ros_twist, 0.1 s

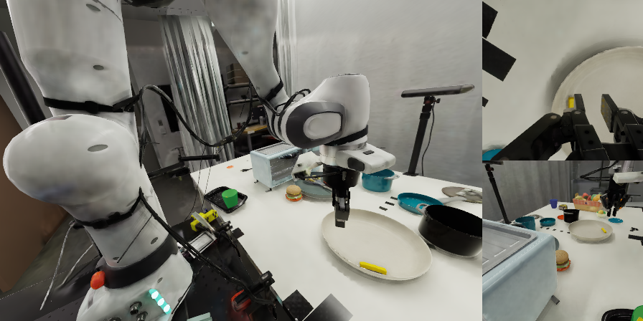R 446 -131 137, 1 -2 -100, 82 57 0, 23. Camera 100 -331 457, 39 86 -32, 87 -46 -16

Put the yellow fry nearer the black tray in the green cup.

twist: {linear: {x: 0.053, y: -0.158, z: -0.100}, angular: {x: 0.02, y: -0.01, z: -0.14}}
gripper: {position: 0.024}
